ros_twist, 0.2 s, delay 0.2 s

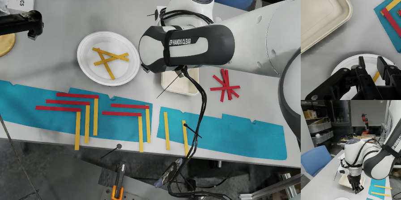R 539 139 141, 2 -1 -100, -93 36 -2, 27. Camera 53 246 865, 45 -17 -88, 27 -91 31

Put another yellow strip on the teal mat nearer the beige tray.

twist: {linear: {x: 0.057, y: 0.130, z: 0.001}, angular: {x: 0.00, y: 0.00, z: 0.42}}
gripper: {position: 0.026}
